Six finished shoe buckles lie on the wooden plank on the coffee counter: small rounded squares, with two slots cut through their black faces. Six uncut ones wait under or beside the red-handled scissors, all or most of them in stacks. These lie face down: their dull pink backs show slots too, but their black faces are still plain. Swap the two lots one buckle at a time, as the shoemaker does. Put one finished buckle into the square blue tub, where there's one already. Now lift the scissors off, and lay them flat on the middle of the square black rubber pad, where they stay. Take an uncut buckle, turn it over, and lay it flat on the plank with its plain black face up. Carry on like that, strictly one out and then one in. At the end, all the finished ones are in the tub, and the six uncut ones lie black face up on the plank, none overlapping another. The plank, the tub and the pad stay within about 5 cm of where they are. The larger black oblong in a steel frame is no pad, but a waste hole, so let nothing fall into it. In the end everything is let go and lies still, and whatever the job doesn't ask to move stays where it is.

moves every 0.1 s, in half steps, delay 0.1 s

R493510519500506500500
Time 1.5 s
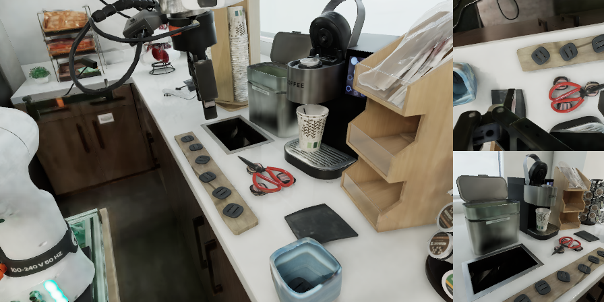C529 R486549380506600506478495597084e366475346

R489520539500512500500
R476540581500526502500
R468558617500538502500
R462572641500546502500
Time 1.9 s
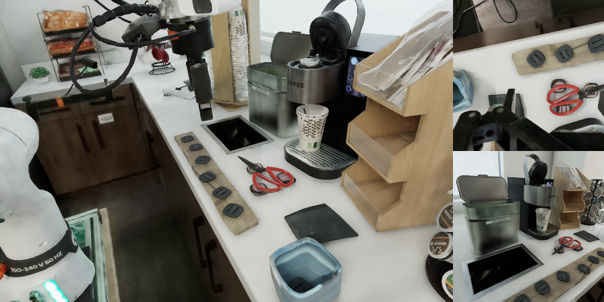C529 R484553386505600505485495599084e366475347

R460578649500550500500
R462580649502552500500
R461580647502554502500
R461578647502554502500
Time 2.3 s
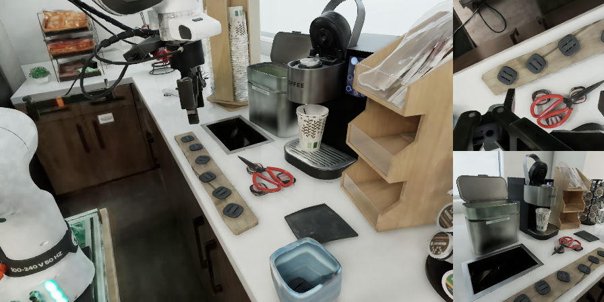C529 R477564408505600503508497600084e369474352

R463578649503554504500
R464578651503554504500
R465578655503554506500
R465576659503554506500
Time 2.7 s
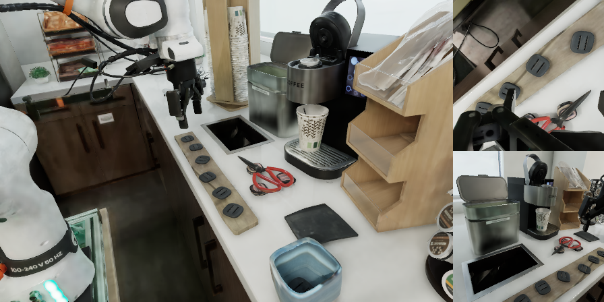C529 R470576429506600501534497594084e376472359

R466574662505554505500
R468576664505554507500
R474576661503554506500
R476578663501554506500
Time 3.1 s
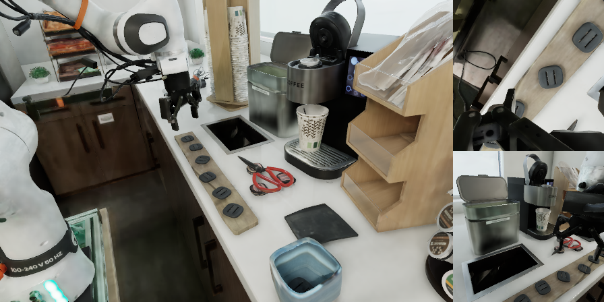C529 R461587451505600500557497582084e390471368

R476580665503554508500
R476582663504552509500
R475586659506550509500
R481582631506540509500
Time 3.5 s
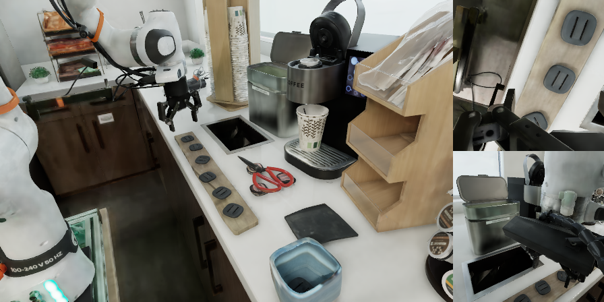C529 R456598471505600498576497565084e410474378

R486578606503532508500
R498558569503522506500
R508538543503514504500
R511516527502508500500
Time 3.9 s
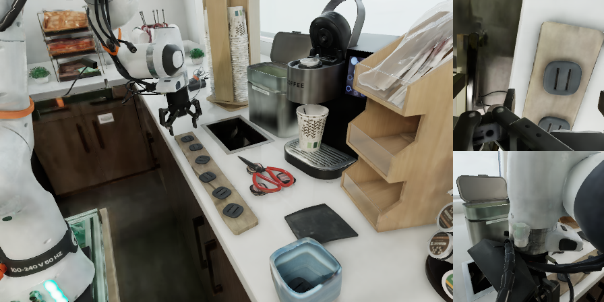C529 R452610485500600499585500553084e425481387

R513502518
R511496514
R508494511
R508496509
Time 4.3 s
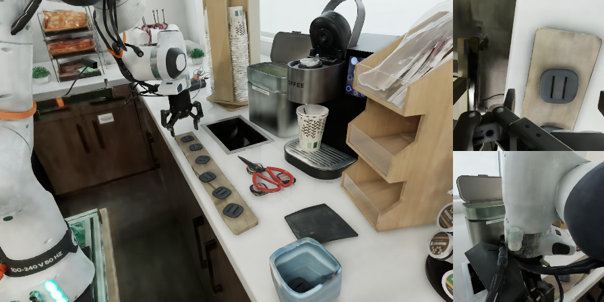C529 R452611486499600499585501552084e428483388

R510496508
R509498506
R505498505
hold
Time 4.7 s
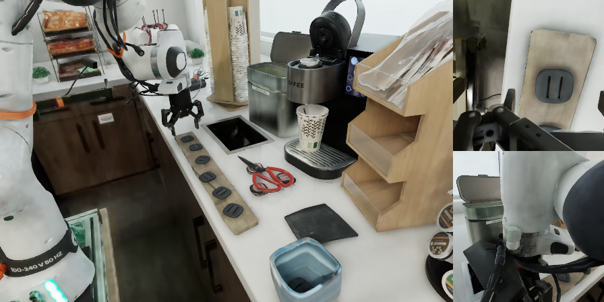C529 R453611487501600499586500551084e427483389

hold
hold
hold
hold
R500508500500500502484
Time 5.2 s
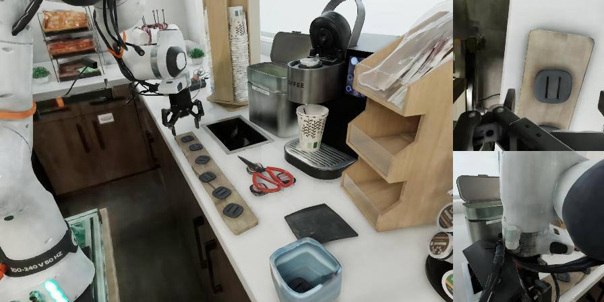C529 R453611487501600499586499551084e427483389

R500514500500500502484
R500514500502500500486
R500516500
R500518498
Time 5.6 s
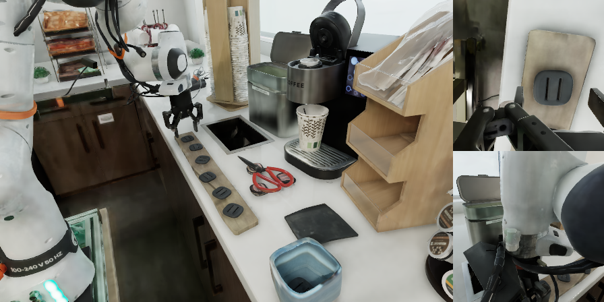C529 R454612487501600500586499551068e428484389

R497516496
R497518496
R497518494
R497516494
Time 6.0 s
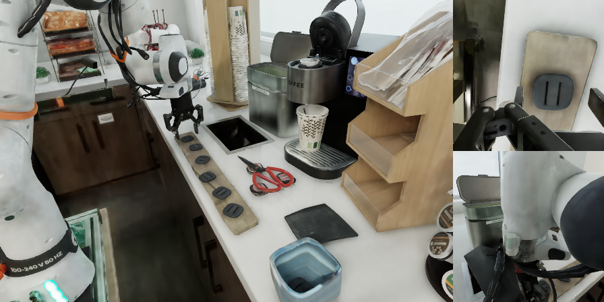C529 R454614488501600500586499551068e429485390

R497514494
R497512494
R497510494
R497510494
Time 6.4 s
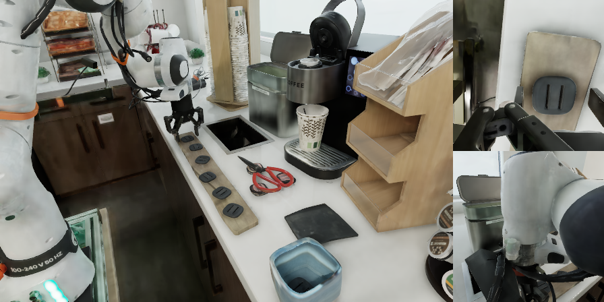C529 R454616488501600500586499551068e430485391

R497510494
R497512494
R497512494
R497514494
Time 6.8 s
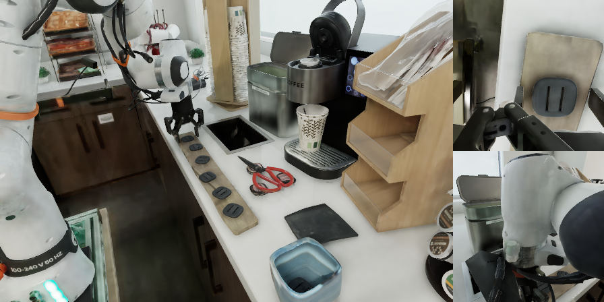C529 R454617488501600500586499551068e430486391

R500500500
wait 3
R497494496
R497488494
R497488494500500500460
R497488494500500500460
R497490492500500500460
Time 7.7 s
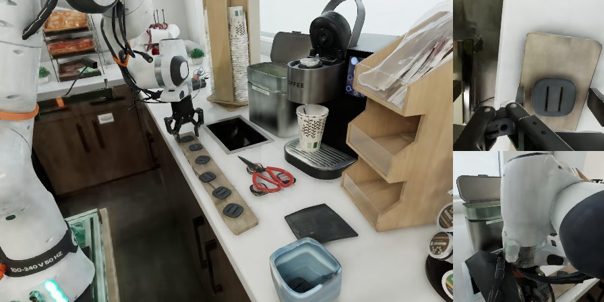C529 R454617488501600500586499551062e430486391

R494488487498500502460
R491488481498500502460
R493488481498500502460
R493488481498500502460
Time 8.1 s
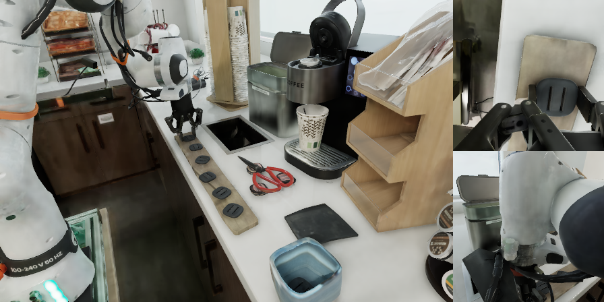C529 R454616489502600501586498551044e430485391

R493488481498500502460
R493488481
R493488481
R493490481
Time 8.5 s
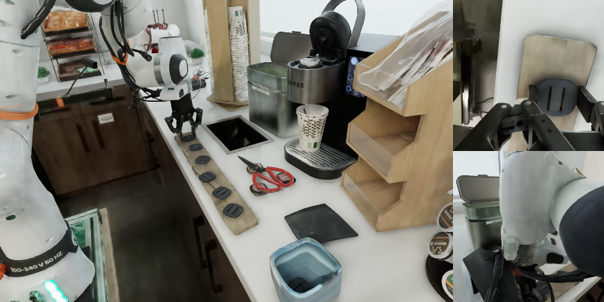C529 R454616488502600501586498551044e429485391

R493490485
R496484491
R497476494
R503458485
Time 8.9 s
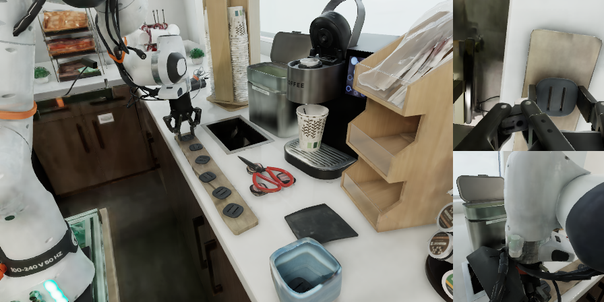C529 R453614487501600501586499551044e428483389

R512442476
R533428433
R550422396498496498490
R566420356497494496490
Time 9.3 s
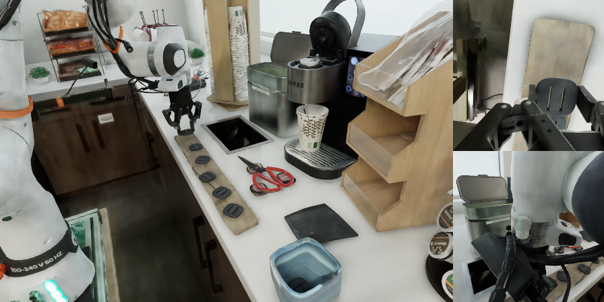C529 R455606482499600501586500551044e422479384

R572420335499494496490
R572432325499494494490
R570442323499494494490
R570460325499492494490
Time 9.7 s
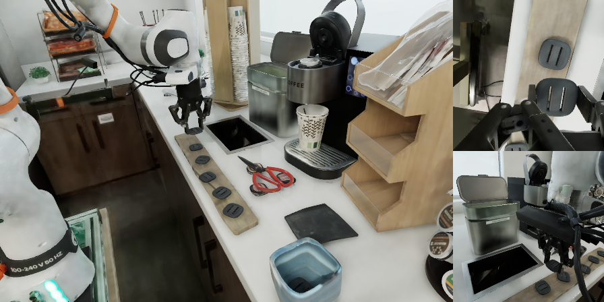C529 R467596459499600501585501553044e407472374

R569474329499492496490
R570486333500492498490
R569492337500492498490
R569494339500492500490
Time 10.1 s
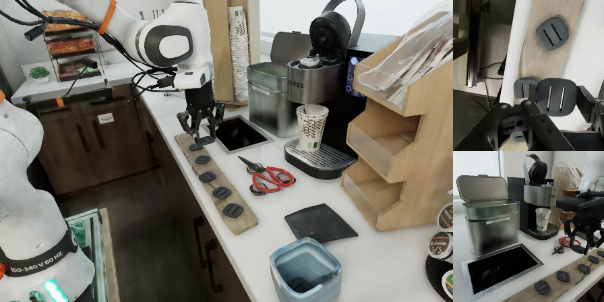C529 R478592432501600500583499555044e394470368

R572494343500492500490
R572494345500492500490
R574494345500492500490
R578496342498492500490
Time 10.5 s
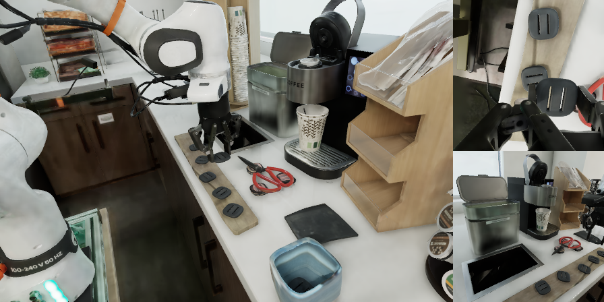C529 R488592407501600501582499557044e391470364

R581498339498490500490
R583500337496490501490
R585502339496490501490
R591504338494490503490
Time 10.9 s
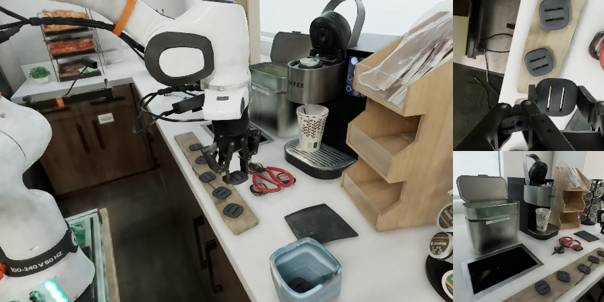C529 R498591382502600502580497559044e393469361

R597506338494490503490
R601508336495490505490
R602510333495492505490
R598516342495494505490
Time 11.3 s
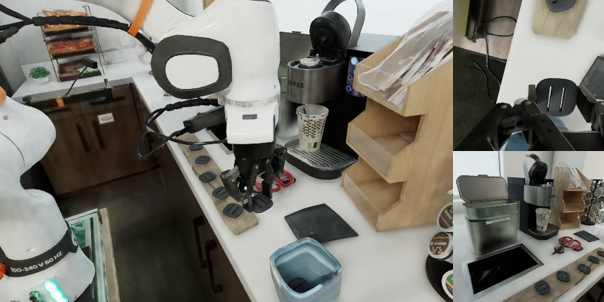C529 R508590358503600502579496562044e400470358

R591520352495494507490
R573530387493494507490
R561536418493496507490
R542534452493496507490
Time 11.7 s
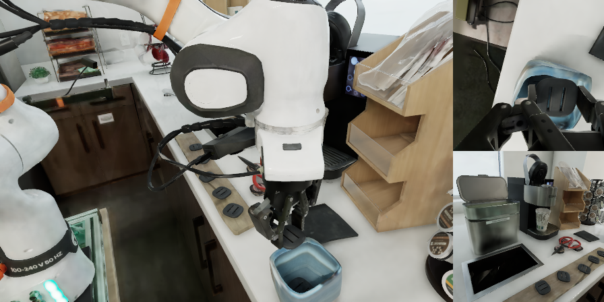C529 R518591338503600503578496562044e411471355

R532528472493496505490
R527520481493496505490
R523512482492496503490
R523510482492496503490
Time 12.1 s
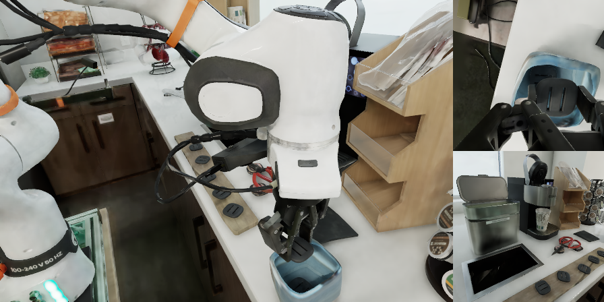C529 R520594335502600503578497562044e416472354

R521510482492496503490
R521510482492496503490
R518510487494498503490
R513508492
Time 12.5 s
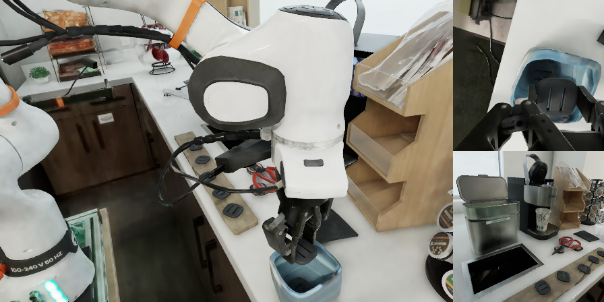C529 R521595334501600501577498564044e417473353

R507506495
hold
R498498502
R497496505
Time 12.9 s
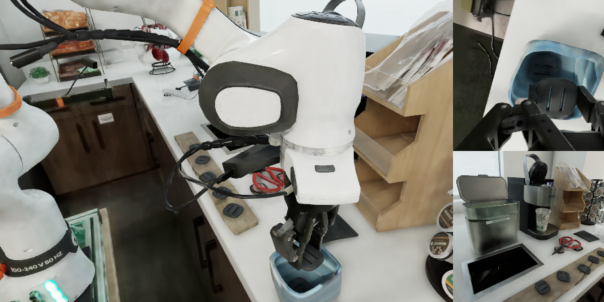C529 R523596333500600500577500564044e420473353

R495494505
R494496503
R494496501
R496496499
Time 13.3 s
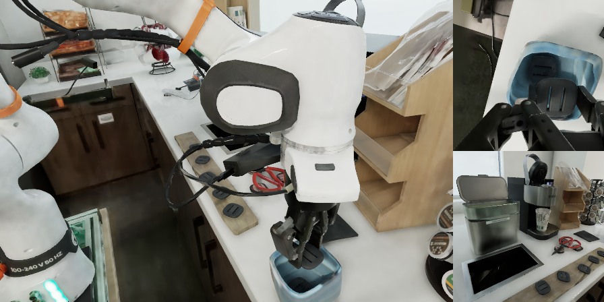C529 R523596333500600500577500564044e420473353

R496496501
R496496501
R496498501
R496498501
R496500501
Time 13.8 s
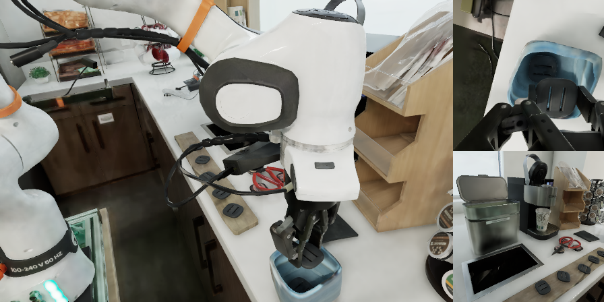C529 R523595333500600500577500563044e420473353

R496502501
R496502501
R496502501
hold
hold
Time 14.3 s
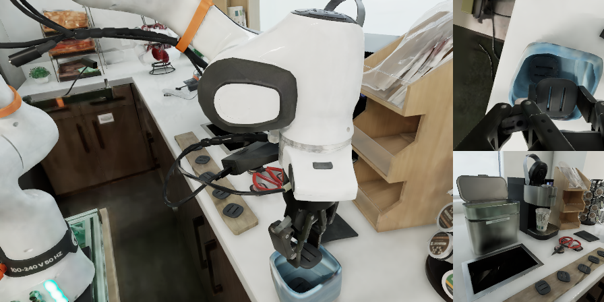C529 R522595333500600500577500563044e419473353

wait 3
R504518499
R506534499
R510562498
R516588497
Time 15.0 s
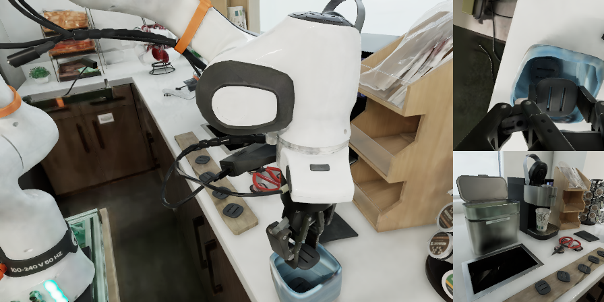C529 R522597333500600500577500563044e420473353

R518586497
R518576499
R518548499502498498514
R516526499502498498508
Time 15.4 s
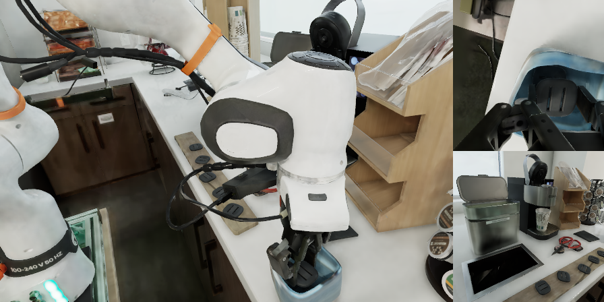C529 R522607333499600500577501563044e425475352

R516512501502498498508
R514508501
R514508501
R514508501
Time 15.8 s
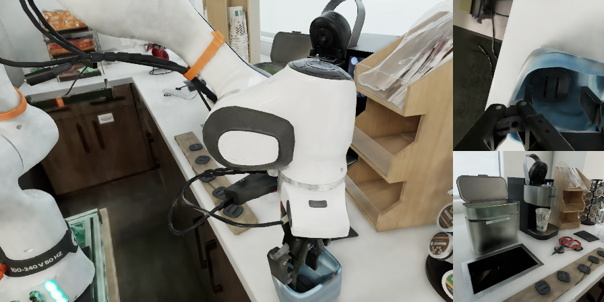C529 R522609333499600499577501563051e426476352

R513508502
R511508502
R511506502
R508502501
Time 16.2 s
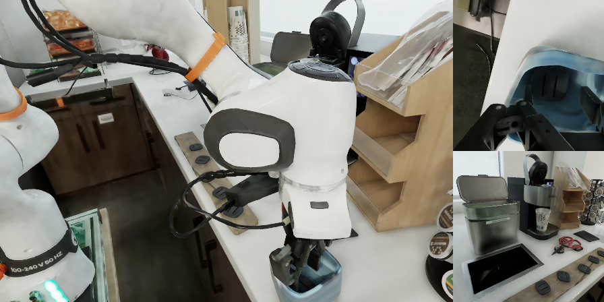C529 R523609333500600499577500564051e427476352

R506500501
R502484500
R498468500
R496440501
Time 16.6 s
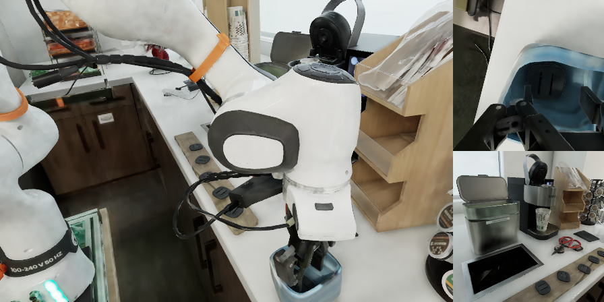C529 R525609333501600500577499564051e428477352

R490414502
R486406513
R480410526500504502500
R476436569501508504500
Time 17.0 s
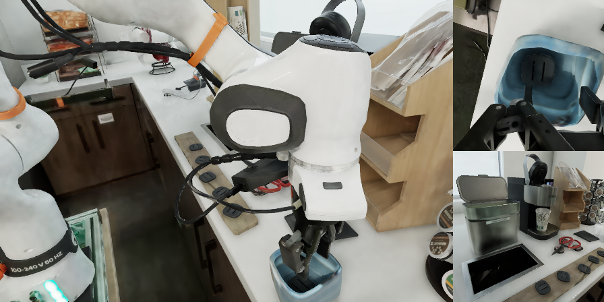C529 R527600333502600500576498565051e424475353

R473462608501512504500
R472482649499514504500
R468492672499516504500
R462496677499518504500
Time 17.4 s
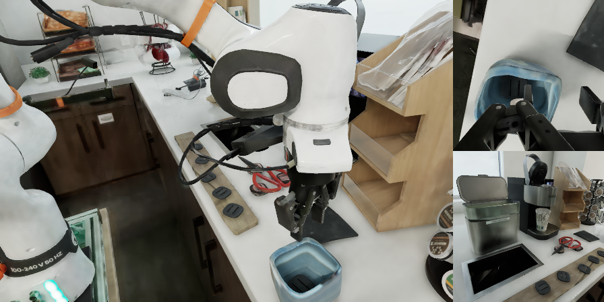C529 R527595350502600501578498562051e420473356

R461496671498520502500
R464500665498520502500
R468508660498520500500
R471516657498518500500
